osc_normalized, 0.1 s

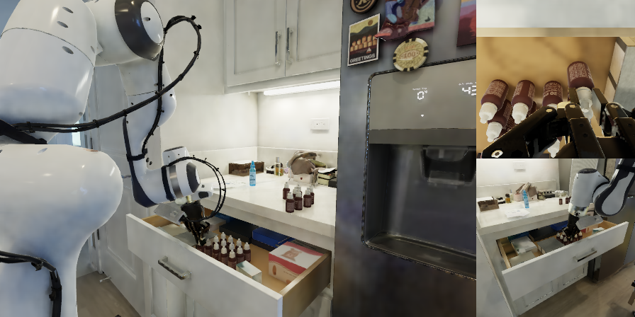R 554 59 -114, 25 -11 -96, 39 92 0, 19. Camera -183 -369 278, 93 36 -12, 36 -93 0

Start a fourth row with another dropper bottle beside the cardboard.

[0.001, -0.002, -0.015, 0.000, 0.000, 0.000, 1.00]
